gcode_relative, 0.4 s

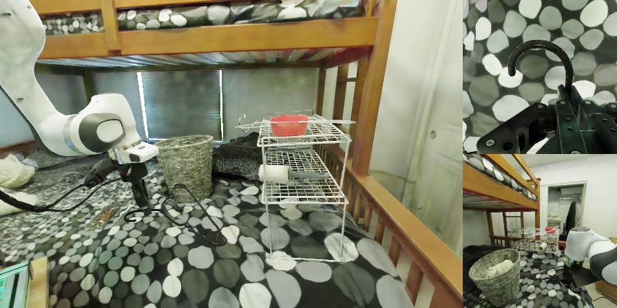R 379 154 146, 15 -6 -99, 26 96 -2, 8. Camera 226 -487 511, 57 77 -30, 80 -60 -1

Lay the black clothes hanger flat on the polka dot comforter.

G91 G1 X-0.2 Y0.4 Z-45.7 A0.5 B0.9 C-0.3 S0.0
